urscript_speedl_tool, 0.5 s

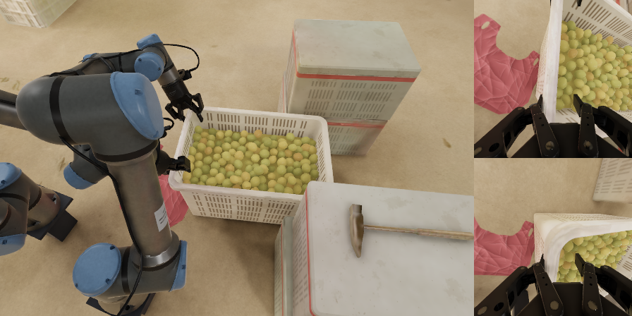R -159 792 721, 38 88 -28, 92 -40 0, 57. L -184 787 500, 36 88 32, 92 -38 0, 57. Camera 1073, 0 82 57, 100 0 0

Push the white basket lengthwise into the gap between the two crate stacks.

speedl(in_tool([-0.003, 0.007, 0.002, 0.00, 0.00, 0.00]), a=5) # right
rq_move(91) # right
speedl(in_tool([-0.002, 0.009, 0.001, 0.00, 0.00, 0.00]), a=5) # left
rq_move(91) # left
